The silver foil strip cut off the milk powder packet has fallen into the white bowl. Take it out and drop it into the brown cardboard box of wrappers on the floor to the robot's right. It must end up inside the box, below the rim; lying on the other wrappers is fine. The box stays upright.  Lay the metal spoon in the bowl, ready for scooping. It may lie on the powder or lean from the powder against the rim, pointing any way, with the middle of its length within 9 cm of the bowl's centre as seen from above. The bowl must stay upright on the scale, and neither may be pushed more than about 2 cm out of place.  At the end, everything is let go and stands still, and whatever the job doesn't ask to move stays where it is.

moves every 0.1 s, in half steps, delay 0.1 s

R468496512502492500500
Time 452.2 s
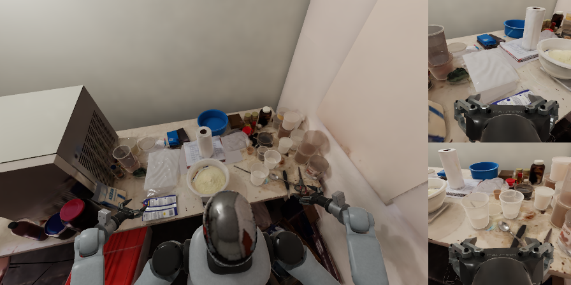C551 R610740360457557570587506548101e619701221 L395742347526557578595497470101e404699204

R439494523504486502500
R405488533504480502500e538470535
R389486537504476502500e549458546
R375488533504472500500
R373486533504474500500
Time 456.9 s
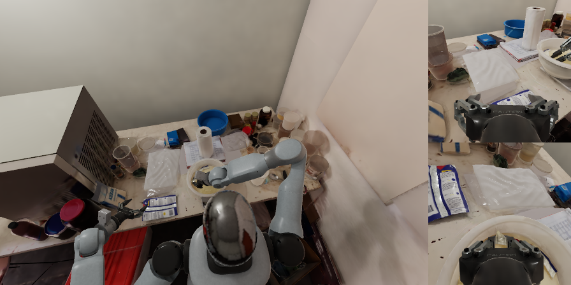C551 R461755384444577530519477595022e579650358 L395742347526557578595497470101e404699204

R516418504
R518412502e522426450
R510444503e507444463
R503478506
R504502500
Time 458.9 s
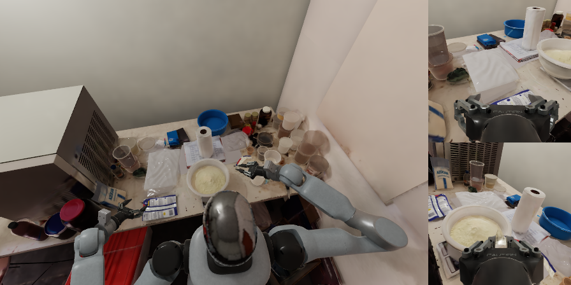C551 R532719383426549545542482589022e643692281 L395742347526557578595497470101e404699204

R624496473505524509490e450634353
R623516467501524506490e444572352
R622536459498524504490
R615554454494524501490
R607562451492524501490e433492373
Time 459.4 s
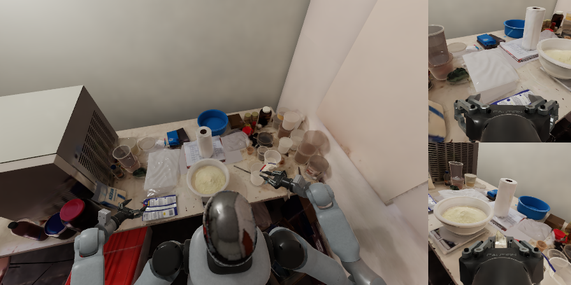C551 R563725373434546560560483578022e629719244 L395742347526557578595497470101e404699204

R597574448488522502490e436468381
R592588441484522502490
R582594438484522502490
R574596437483520504490
R564602435481518506490e451462442
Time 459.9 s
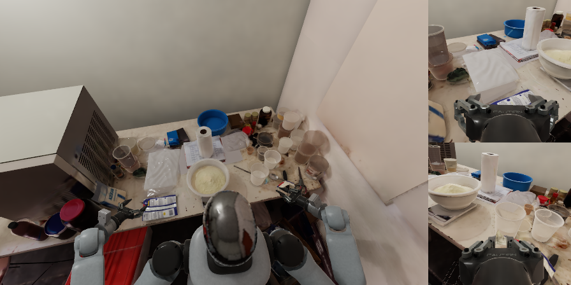C551 R585747358445552565574493567022e613716220 L395742347526557578595497470101e404699204

R560606435481518506490e458462452
R555612432481516506490
R549612431481516508490
R543614433481516508490
R538618436481516508490
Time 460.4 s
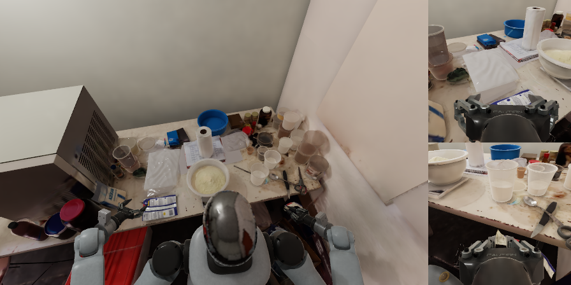C551 R598774341451559564582507556022e603711210 L395742347526557578595497470101e404699204

R532620437481516508490
R530622439481514506490
R525622441483514506490
R523622444483514506490
R519626444483514506490
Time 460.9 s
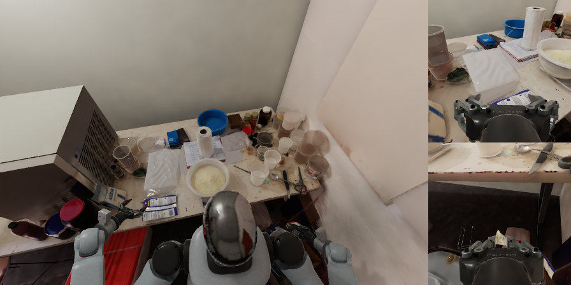C551 R605805326455567559588520544022e600714209 L395742347526557578595497470101e404699204

R517626448483512504490
R514628449483514504490
R514628453484514502490
R509622457486512502490
R508614465488512502490
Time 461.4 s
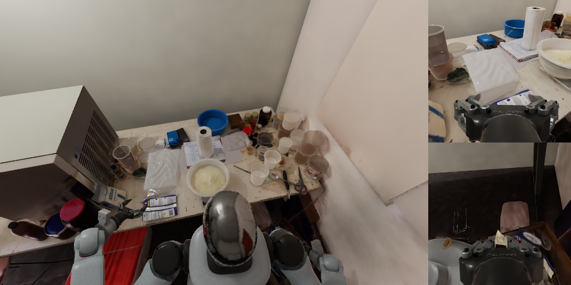C551 R609837314460574554591527531022e598724213 L395742347526557578595497470101e404699204

R507596475490512501490
R504578480492510501490
R501542490496504500524
R500514496498502500524
R500502500500500500520
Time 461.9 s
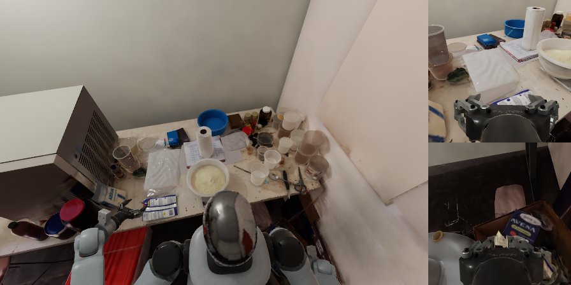C551 R609852309463577552593529523038e597731217 L395742347526557578595497470101e404699204

R500502500500500500506
hold
hold
hold
hold
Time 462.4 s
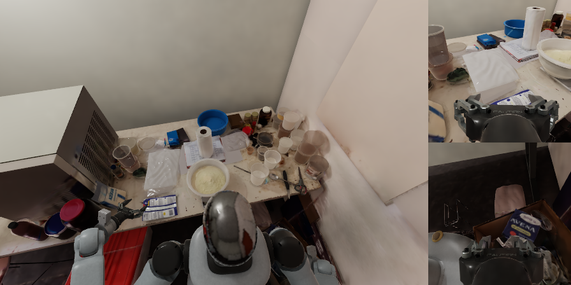C551 R609853310463577552593529523044e597732217 L395742347526557578595497470101e404699204

hold
hold
hold
hold
hold
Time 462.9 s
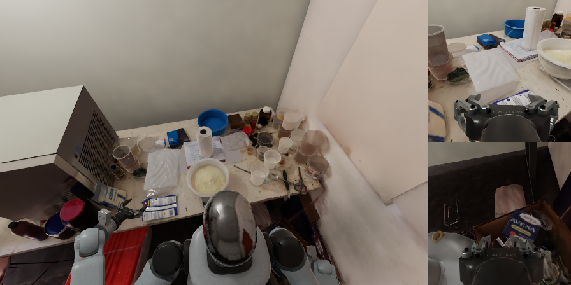C551 R609853310463577552593529523044e599731218 L395742347526557578595497470101e404699204

R506472517502492500500
R512446534504486502500
R522418551506480501500
R519408555506476501500
R520396563508474499500
R520392565508472499500
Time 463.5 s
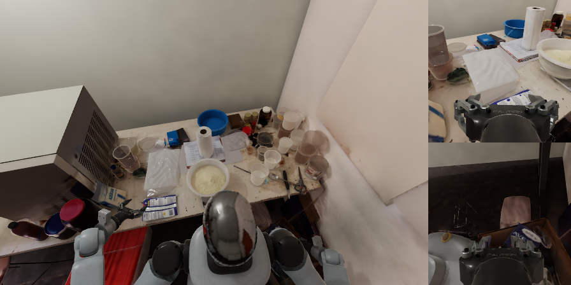C551 R613833322452574548586529541044e609725222 L395742347526557578595497470101e404699204

R516390564506472499500
R516390566506472499500
R510390566506472497496
R510390566507474495500
R506390565506474497494
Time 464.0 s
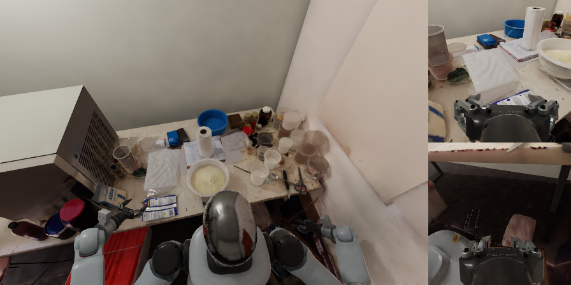C551 R616805338442572539573525563041e624715232 L395742347526557578595497470101e404699204

R504390565506474497495
R502390567507474495494
R500392568507474493500e554442565
R494400580505476491494e555436579
R492412584503474488500
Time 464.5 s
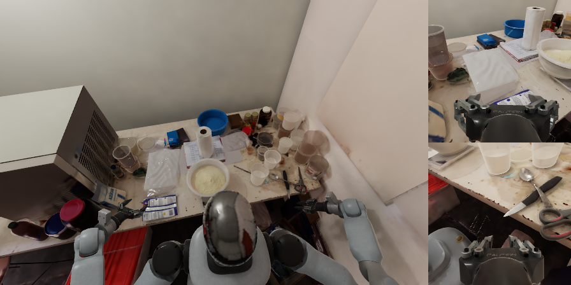C551 R616777356438573528558518580033e636705249 L395742347526557578595497470101e404699204

R486430597506476487495
R484444613506478485500
R479462608504480482500e530442619
R479476602504484482500
R482488578502488486500
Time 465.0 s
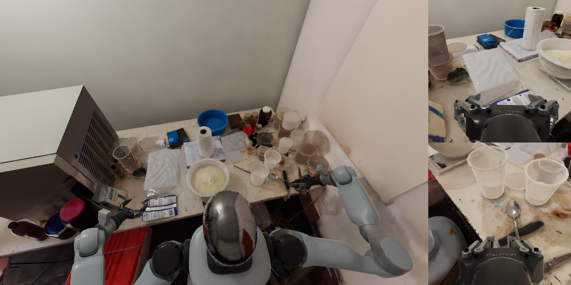C551 R611764383444580520543507590028e645693274 L395742347526557578595497470101e404699204

R486490565501492488500
R494496535501496494500
R497500510
R502504498
hold
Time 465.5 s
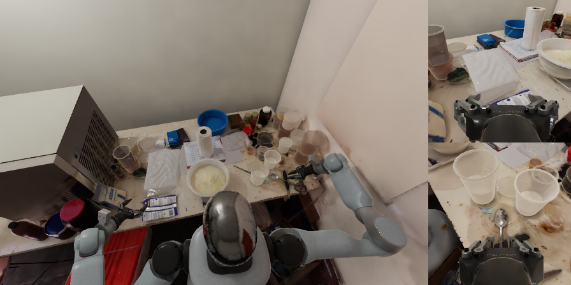C551 R609762391447583519539504592028e646687286 L395742347526557578595497470101e404699204

hold
R487522504500500500489
R478544511500502500489
R471556508498502502493
R469558508
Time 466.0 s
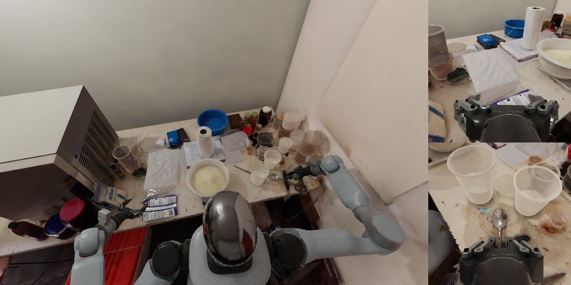C551 R606769394447582520541504591018e645686288 L395742347526557578595497470101e404699204

R475552507
R479542505
R487530504
R492522501
R496514501
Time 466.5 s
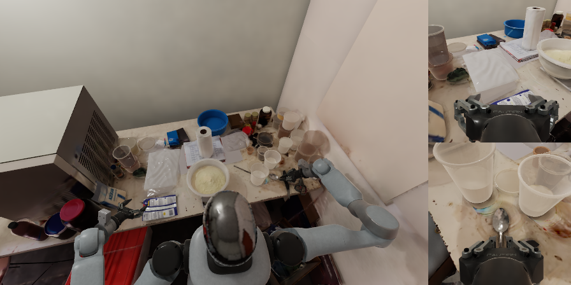C551 R602779395447582520541505591018e645684294 L395742347526557578595497470101e404699204

R496508501
R496504501500500500482
R498502500500500500482
R498502500500500500490
hold
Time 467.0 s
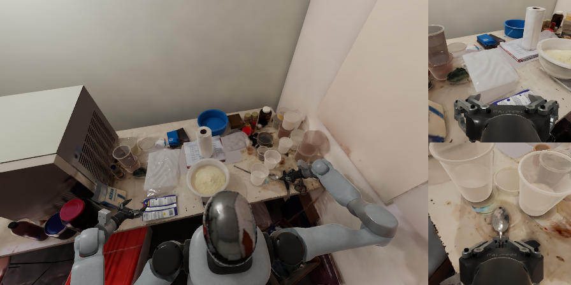C551 R601780396447582520541504591005e645684295 L395742347526557578595497470101e404699204

R498494498
R498486498
R500460500
R500436504
R499418508
